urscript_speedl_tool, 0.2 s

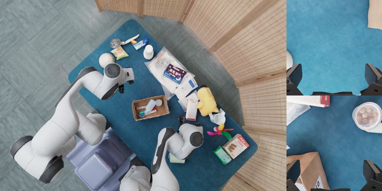R 235 1206 -98, -4 99 11, -4 10 -99, 85. L -134 1127 173, -1 100 0, 21 0 -98, 85. Camera 1418, 0 100 8, 100 0 0

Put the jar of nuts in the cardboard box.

speedl(in_tool([0.161, 0.093, 0.033, -0.08, 0.10, 0.90]), a=5) # right
rq_move(0) # right
speedl(in_tool([0.000, 0.000, 0.000, 0.00, 0.00, 0.00]), a=5) # left
rq_move(1) # left
